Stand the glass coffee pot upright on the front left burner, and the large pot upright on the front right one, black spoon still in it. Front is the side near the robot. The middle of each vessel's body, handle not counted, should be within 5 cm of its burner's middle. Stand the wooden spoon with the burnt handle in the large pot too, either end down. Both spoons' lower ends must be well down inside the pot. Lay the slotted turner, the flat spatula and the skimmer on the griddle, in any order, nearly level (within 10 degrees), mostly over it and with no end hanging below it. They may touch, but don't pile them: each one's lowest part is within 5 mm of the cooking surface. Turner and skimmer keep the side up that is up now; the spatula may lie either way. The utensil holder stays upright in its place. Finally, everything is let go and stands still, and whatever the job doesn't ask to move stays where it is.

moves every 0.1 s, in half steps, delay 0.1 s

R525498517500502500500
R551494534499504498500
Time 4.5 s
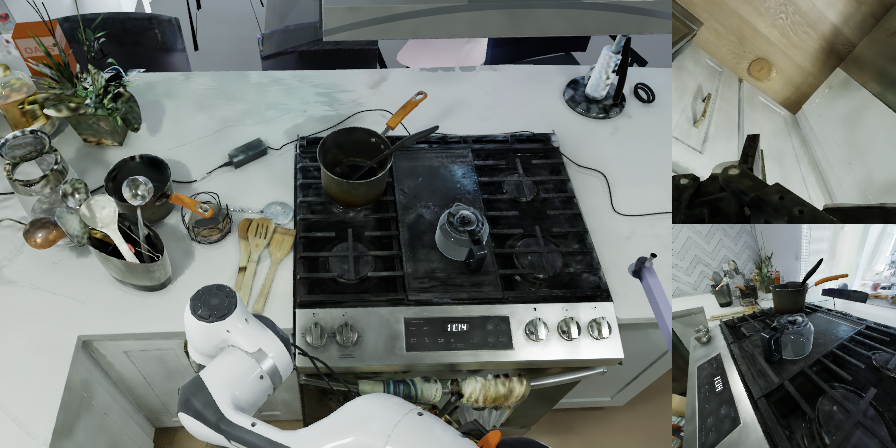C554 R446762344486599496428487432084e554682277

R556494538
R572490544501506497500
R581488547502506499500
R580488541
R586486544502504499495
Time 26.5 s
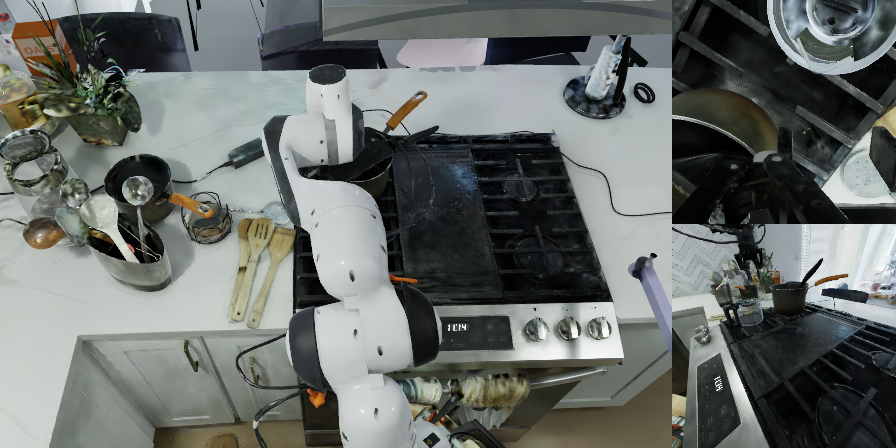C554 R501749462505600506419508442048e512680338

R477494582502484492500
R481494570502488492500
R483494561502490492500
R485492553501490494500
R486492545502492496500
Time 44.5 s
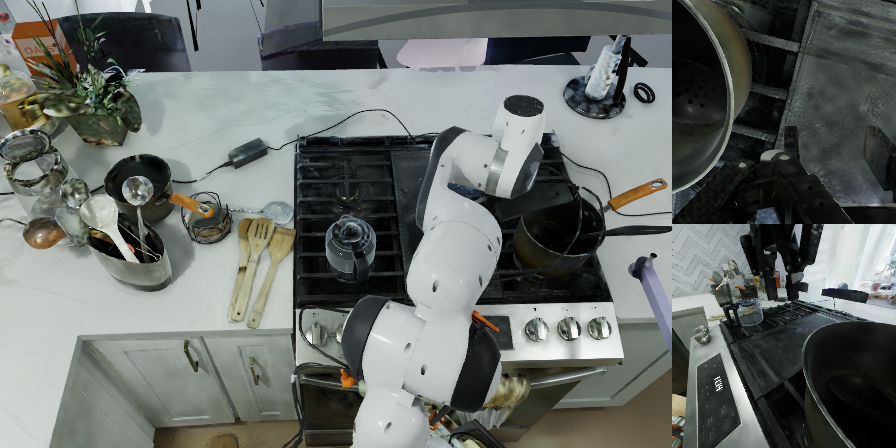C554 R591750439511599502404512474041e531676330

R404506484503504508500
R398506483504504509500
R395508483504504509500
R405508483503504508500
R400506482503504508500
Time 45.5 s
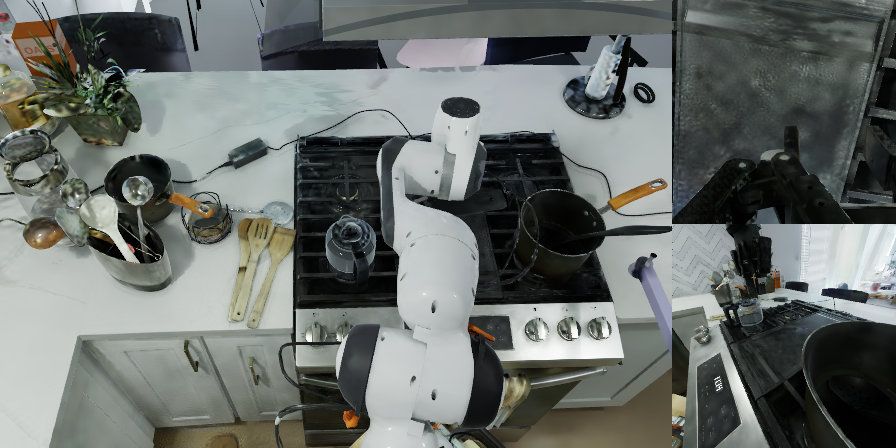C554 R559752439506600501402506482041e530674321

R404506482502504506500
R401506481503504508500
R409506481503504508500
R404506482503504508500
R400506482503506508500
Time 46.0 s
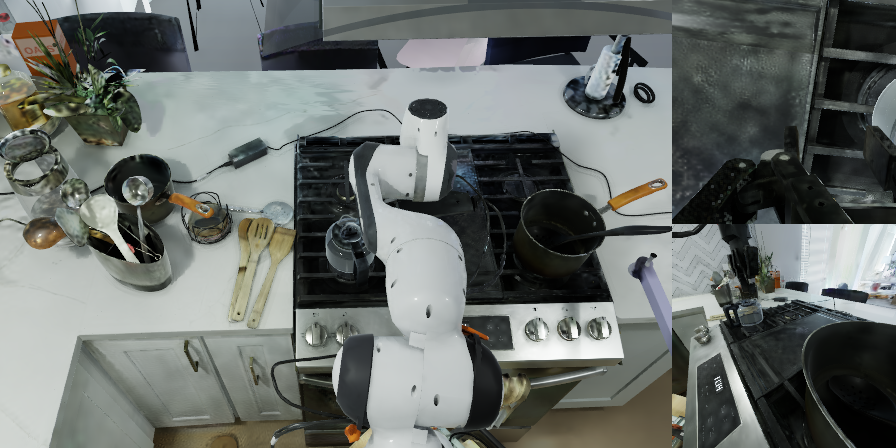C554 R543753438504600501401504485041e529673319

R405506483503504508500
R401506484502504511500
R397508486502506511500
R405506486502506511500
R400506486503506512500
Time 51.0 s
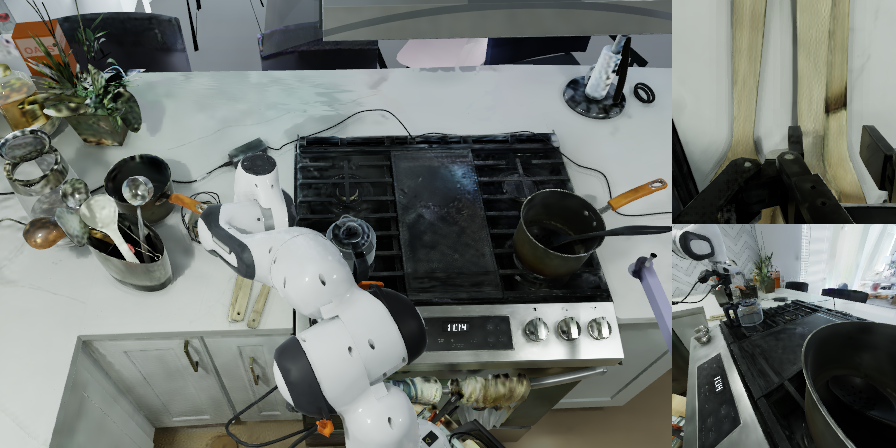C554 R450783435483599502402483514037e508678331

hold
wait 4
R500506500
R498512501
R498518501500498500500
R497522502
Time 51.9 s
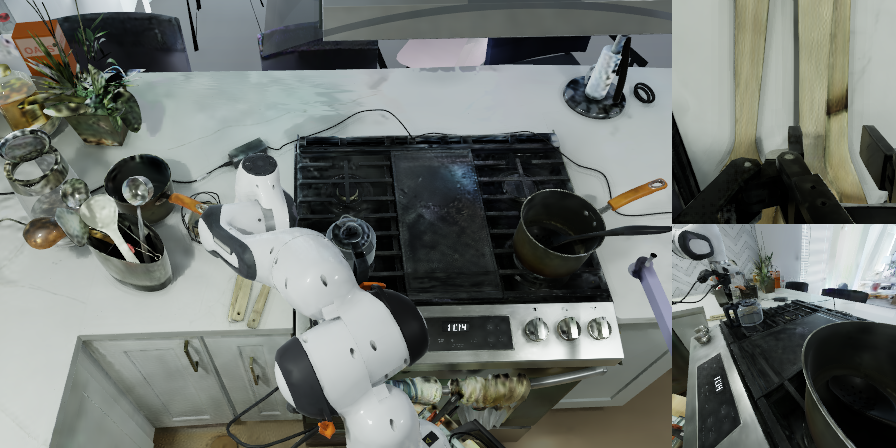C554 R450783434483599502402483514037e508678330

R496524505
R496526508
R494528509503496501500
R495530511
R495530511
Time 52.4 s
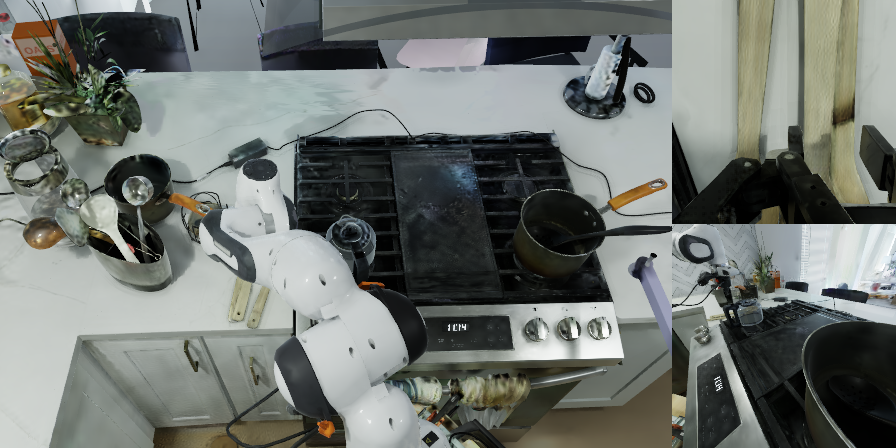C554 R450786433483599502402483513037e508678331

R495530511
R495528511
R495524511
R495524511
R495524511
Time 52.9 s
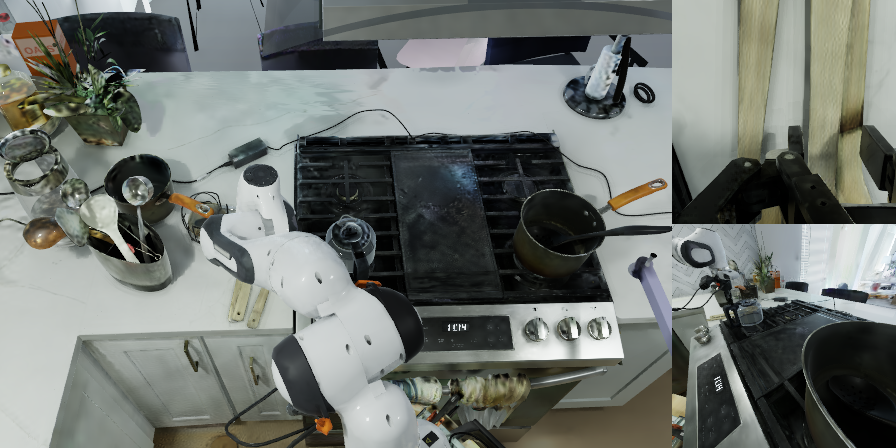C554 R450790433483599502402483513037e507679332

R495526511
R495528511
R495530511
R495530511
R495526511
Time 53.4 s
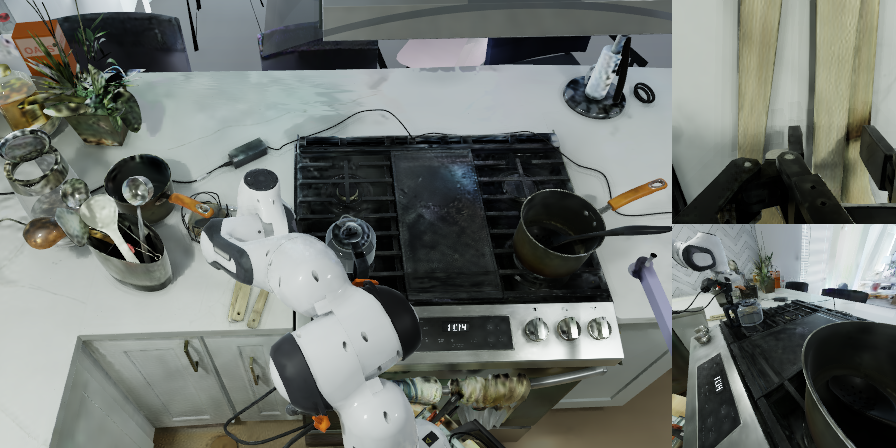C554 R450793433483599502402483513037e506679333

R495524511
R496522512
R496522512
R496522512
R495522511
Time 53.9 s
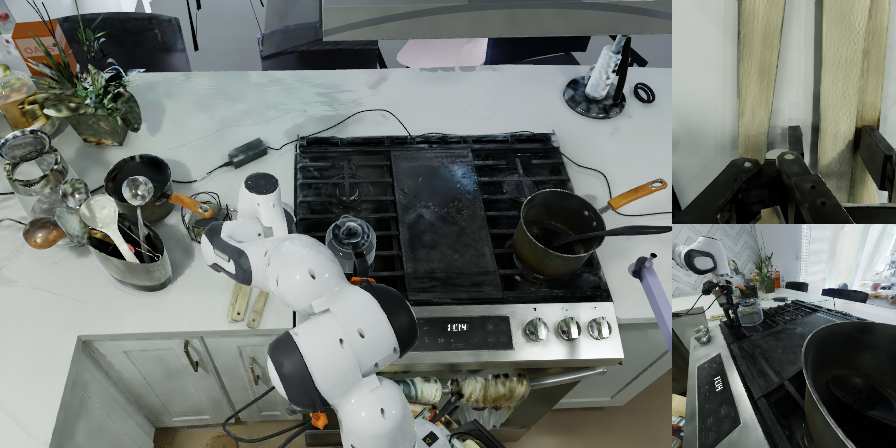C554 R450796433483599502402483513037e505680334

R495518511
R495514511
R495510511
R497510509
R500500500
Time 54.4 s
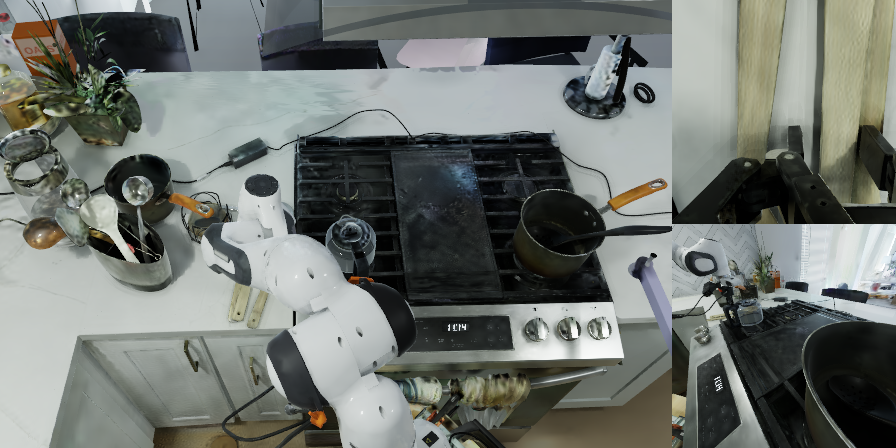C554 R450797433483599502402483512037e505680334

hold
hold
hold
R500500500500500500463
R500500500500500500463
R500500500500500500465
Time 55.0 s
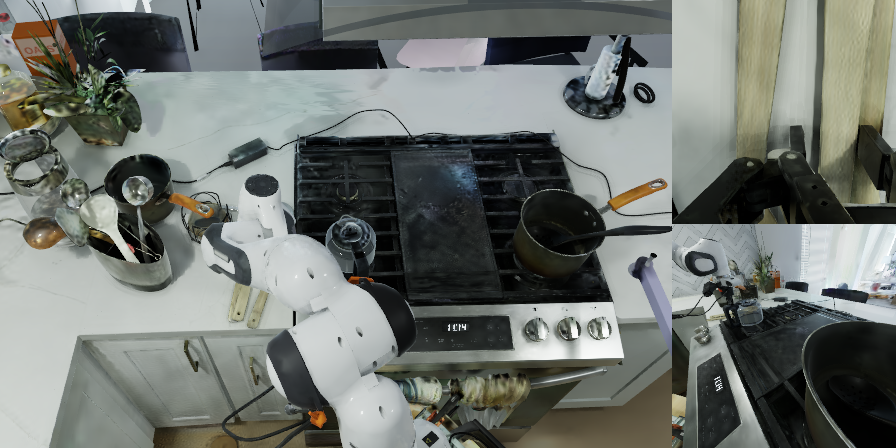C554 R450797433483599502402483512030e505680334

R500500500500500500475
R500500500500500500478
R500500500500500500478
R500500500500500500478
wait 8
R503466501
R506432501
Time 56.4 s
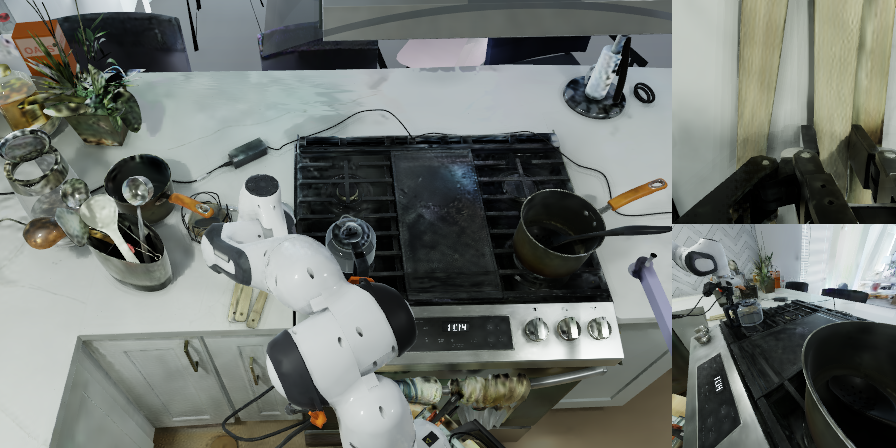C554 R450797433483599502402483512022e505680334

R511394502499498498490
R517366501
R535354503498496494490
R549356506497498492490
R570372509498500489490
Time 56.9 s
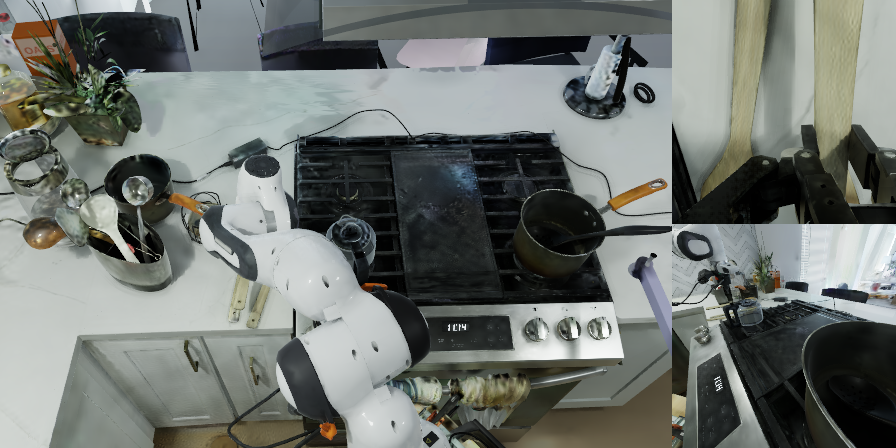C554 R450780434481598503402481509022e509677329

R585386513498500489490
R597412517498500489490
R603432519496498491490
R592452516496496491490
R595468517496496491490
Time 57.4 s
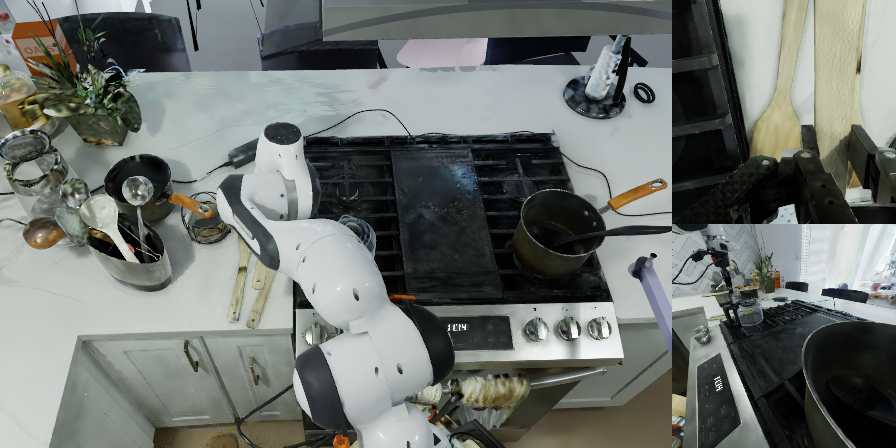C554 R464763437483598503402483508022e516675324

R596476516498496489490
R591480515498498489490
R595482514497498492490
R600482514497496492490
R594484512497496492490
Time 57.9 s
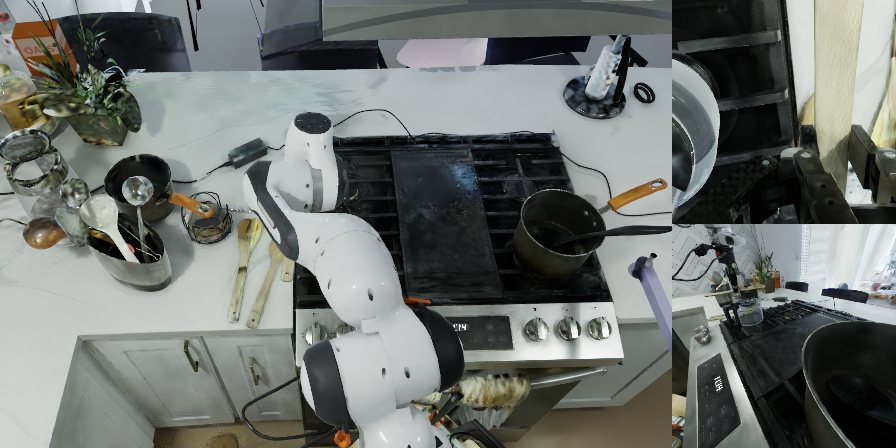C554 R479761441485599502401485507021e518675324

R598484515497496492490
R600484514497498492490
R593484513497498492490
R597484513496498491490
R601484515496496491490
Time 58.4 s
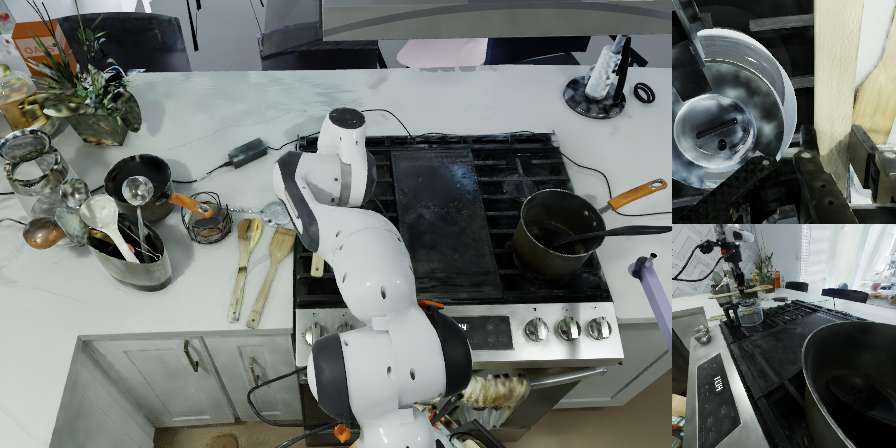C554 R495761444485599502401485505021e521675325

R592486516496496491490
R596486518496498491490
R600488521496498491490
R592490521495498492490
R598492522495496492490
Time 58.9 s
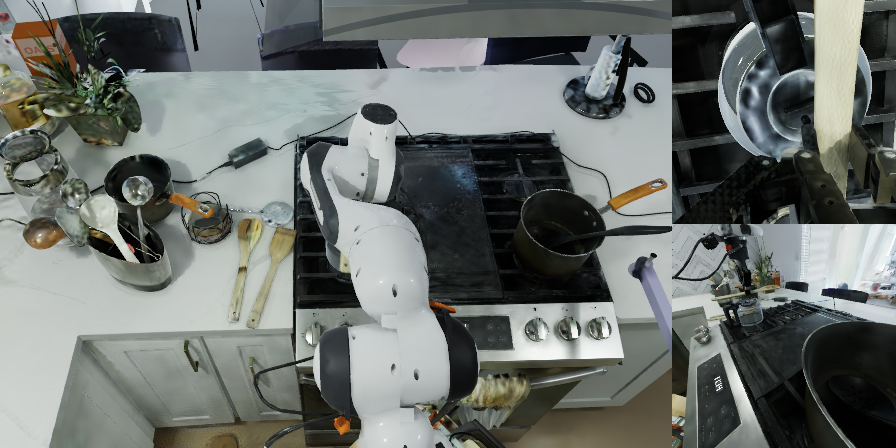C554 R510760446486599503401486504021e523675326

R602492524495496492490
R592492523495498492490
R595490524495498492490
R595490524495498492490
R586490522494498494490
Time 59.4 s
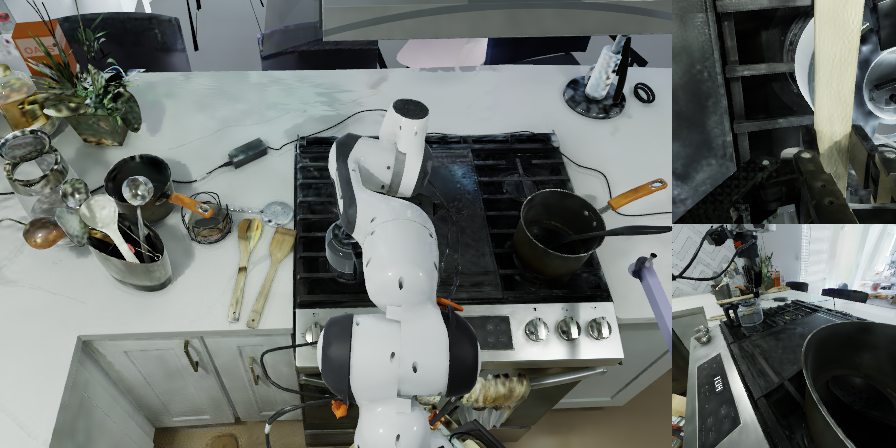C554 R527761449489599503401489502021e524676329

R590490525494498494490
R593490525494498494490
R586490525495498496490
R589490526495498496490
R591490526495498496490
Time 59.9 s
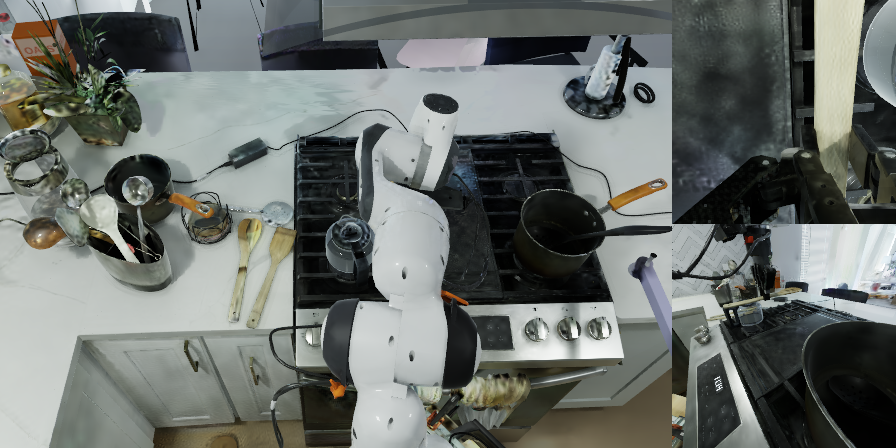C554 R543761453491600502400491501021e525678334

R586488525495498496490
R589488526495498496490
R592488528495498496490
R586490525495498496490
R589492526495498496490
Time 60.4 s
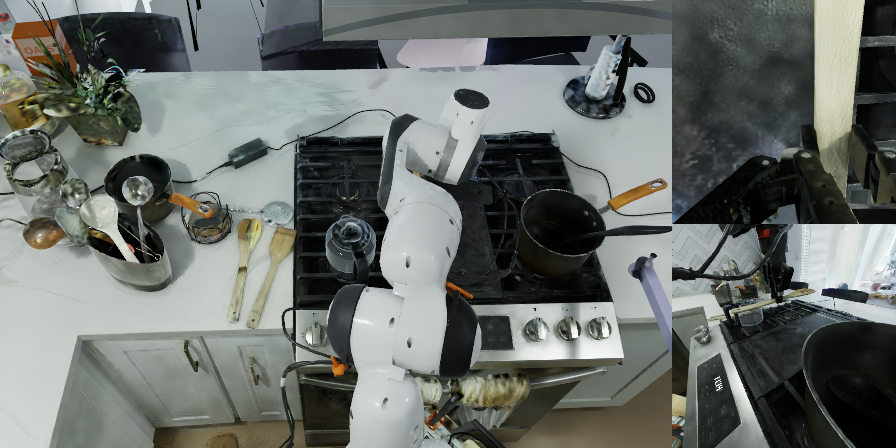C554 R558761456492600502400492499021e526680341

R592492528495498496490
R584492526493498497490
R589500526492498496490
R591510526494498494490
R581512526494498494490
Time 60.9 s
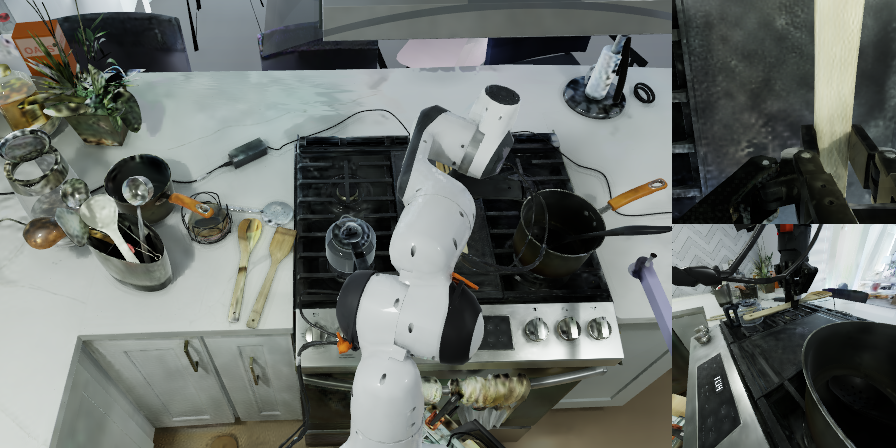C554 R574762459492600502400493498021e530685348

R573532524495498496490
R564548520495498496490
R553550518495500496490
R538564518
R525568520
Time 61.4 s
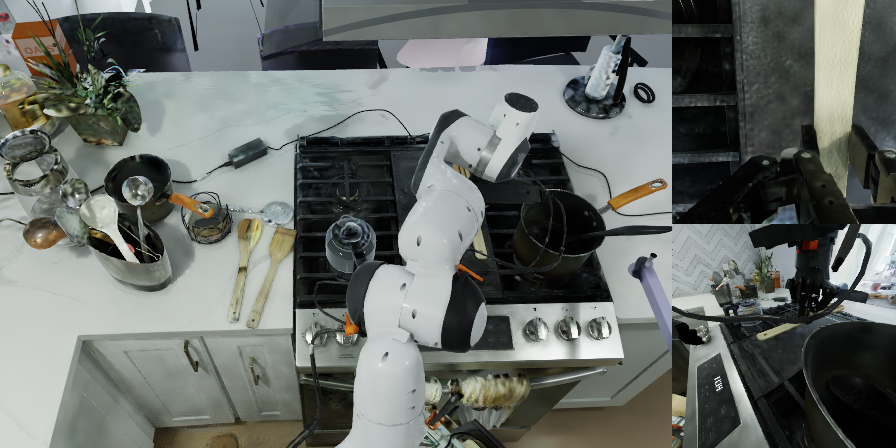C554 R585770461493600500400493497021e533690355

R515568516
R509564511
R504554507
R503542505
R501532504
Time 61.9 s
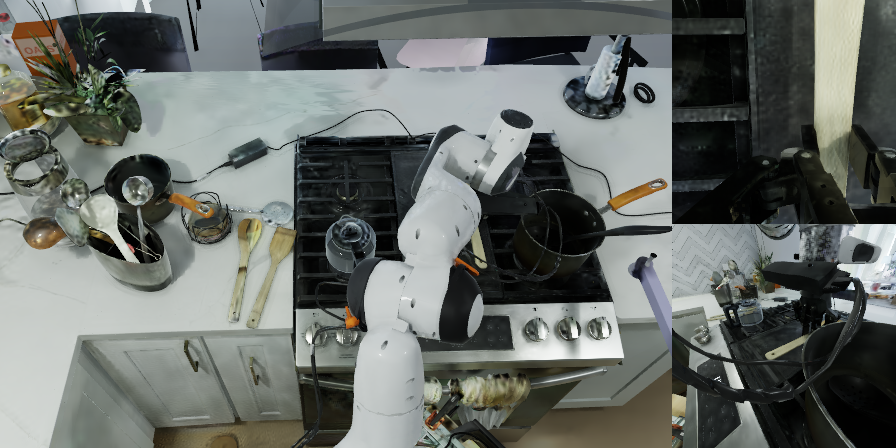C554 R588784462495600499400495497021e533694360

R501524504
R501518504
R501516504
R501516504
R501516504
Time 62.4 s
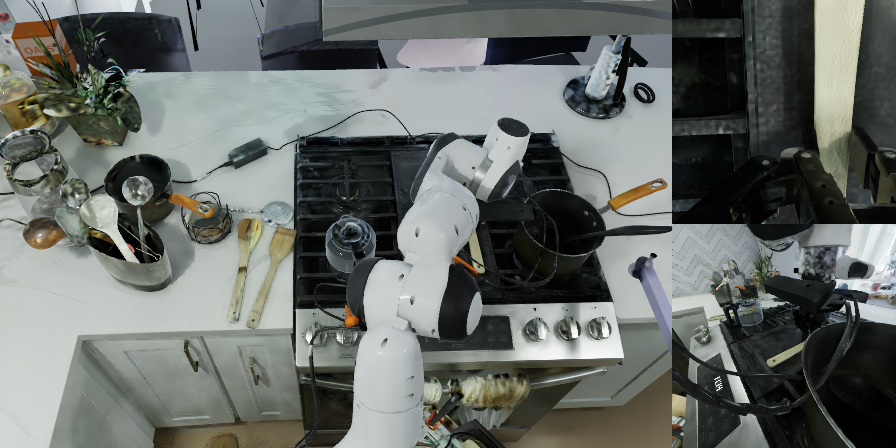C554 R588789462495600499400495497021e533695361

R502516503
R503510505
R503504505
R502500506
R502498506
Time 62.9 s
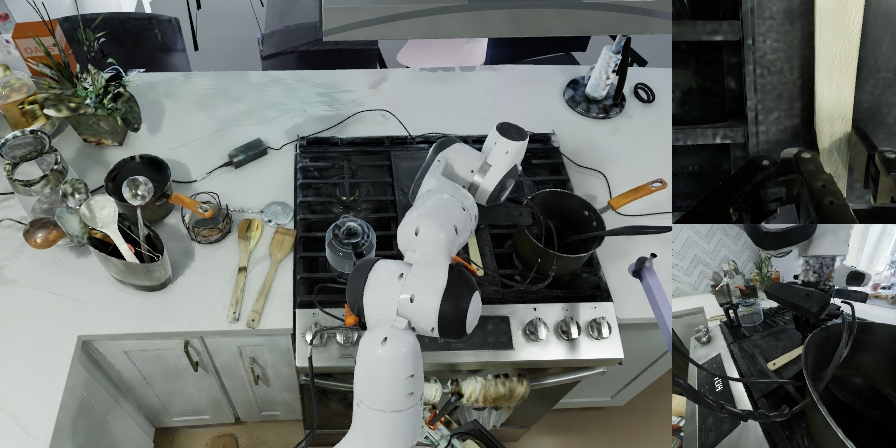C554 R588791462495600499400495497021e533696362

R502496506
R501496504
R502496503
R501496502
R501496502
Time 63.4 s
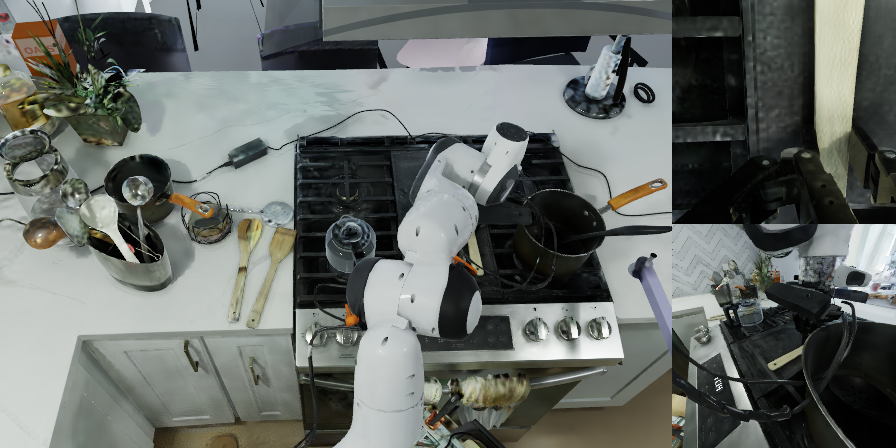C554 R588791463495600500400495497021e533696362

R501496502
R501496502
hold
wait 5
R499500498498500501515
R499500498498500501515
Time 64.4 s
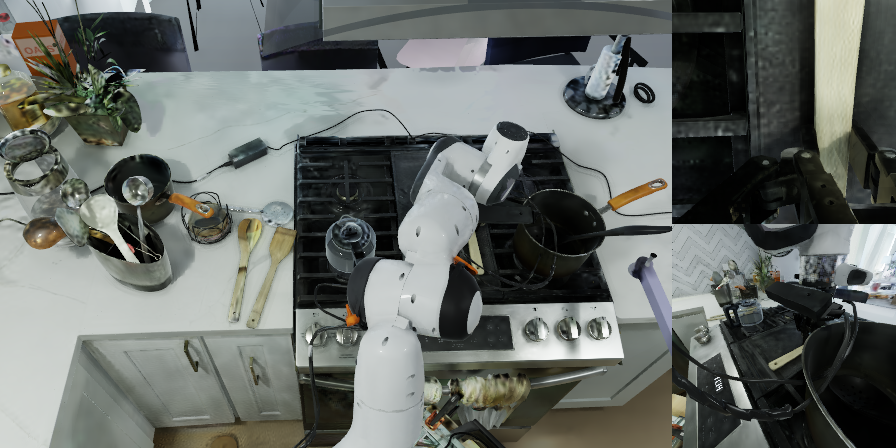C554 R588791463495600500400495497021e533696362

R501500497498500501515
R501500497498500501508
hold
hold
hold
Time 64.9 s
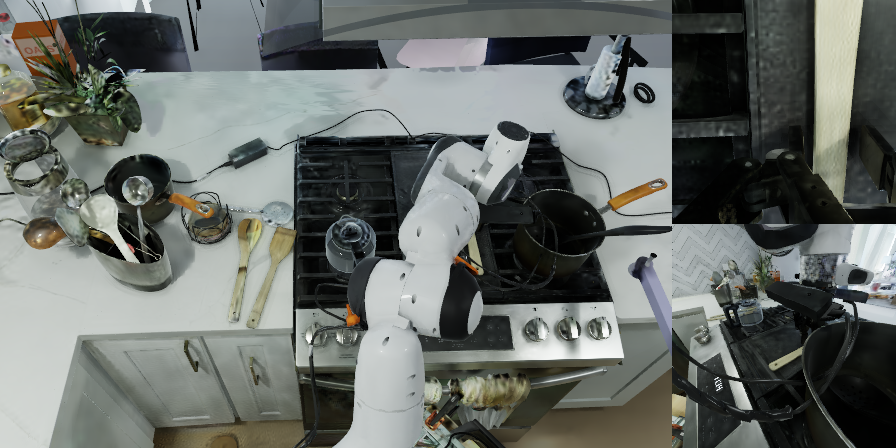C554 R588791463495600500400495497036e533696362

hold
hold
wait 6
R496468501
R492434498499502498500
R484400494
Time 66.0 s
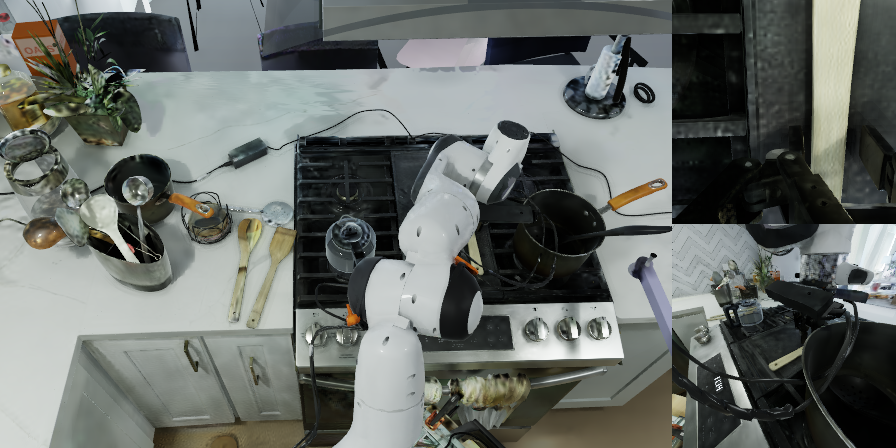C554 R588790463494600499400494497036e533696361

R476378489501508497500
R461372480501510497500
R446376476501512497500
R423396469499512498500
R407414463498512497500
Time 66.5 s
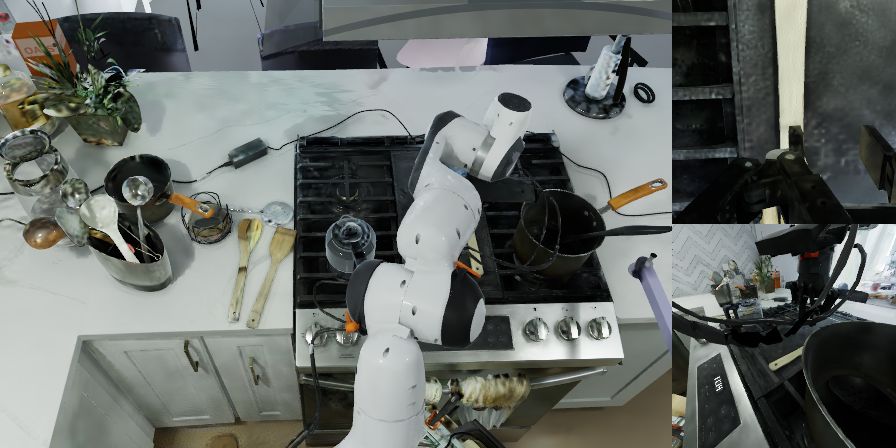C554 R582770463495600500400495499036e532691356

R400442460498510497500
R397464455499510498500
R413482454499508498500
R414494449500508500500
R412500450500510500500
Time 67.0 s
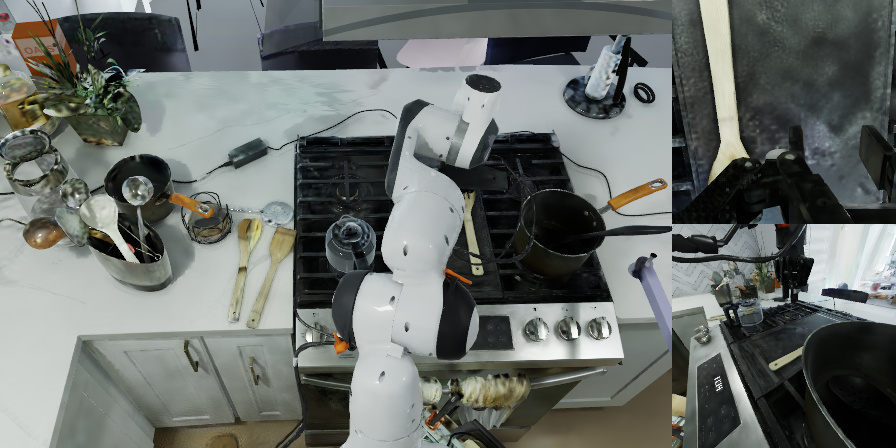C554 R566758460497600499400497502036e527685348

R420504454503508501500
R413506459504508499500
R408508458504508499500
R414508461504508499500
R409508459504508499500
